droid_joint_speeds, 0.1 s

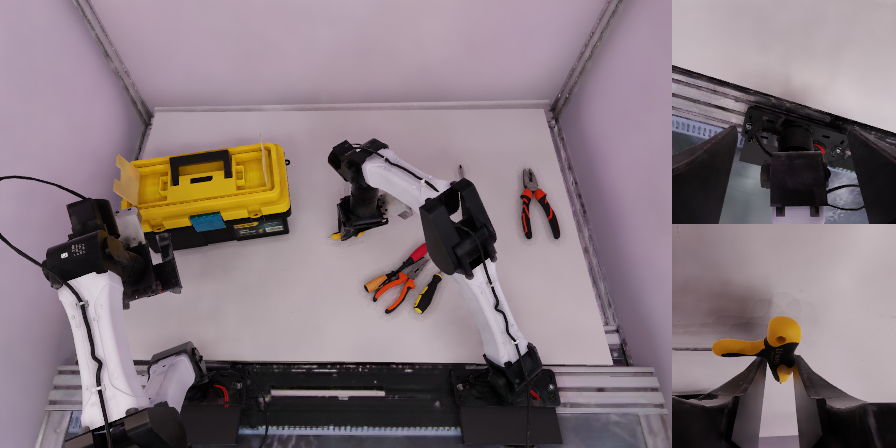R joints 36 136 113 -69 -6 113, 345 7 35, -9 5 -99, -97 -23 8, 23. L joints 22 53 62 -80 1 4, 131 360 196, 32 10 -94, 31 -95 0, 88. Camera -172 -7 975, 50 3 -87, 1 -100 -3

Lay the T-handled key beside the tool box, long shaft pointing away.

[0.00, -0.02, -0.04, 0.03, -0.02, 0.00, 1.00, 0.00, 0.00, 0.00, 0.00, 0.00, 0.00, 0.00]
